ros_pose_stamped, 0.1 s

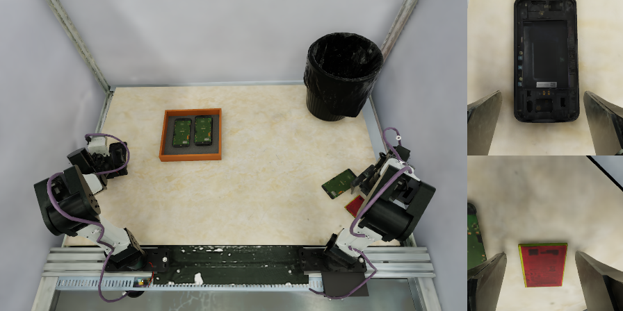R 202 -450 15, 10 -15 -98, -79 -61 1, 74. L 342 457 29, 80 10 -59, 12 -99 -1, 86. Camera -154 -39 966, 49 4 -87, 1 -100 -4
right_pose: {position: {x: 0.2025, y: -0.4500, z: 0.0150}, orientation: {x: 0.894, y: -0.439, z: 0.076, w: 0.044}}
right_gripper: {position: 0.0735}
left_pose: {position: {x: 0.3417, y: 0.4571, z: 0.0287}, orientation: {x: -0.891, y: -0.052, z: -0.449, w: 0.030}}
left_gripper: {position: 0.0857}

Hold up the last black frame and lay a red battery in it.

right_pose: {position: {x: 0.2008, y: -0.4501, z: 0.0112}, orientation: {x: 0.895, y: -0.439, z: 0.070, w: 0.044}}
right_gripper: {position: 0.0734}
left_pose: {position: {x: 0.3327, y: 0.4523, z: 0.0198}, orientation: {x: -0.896, y: -0.060, z: -0.440, w: 0.025}}
left_gripper: {position: 0.0859}
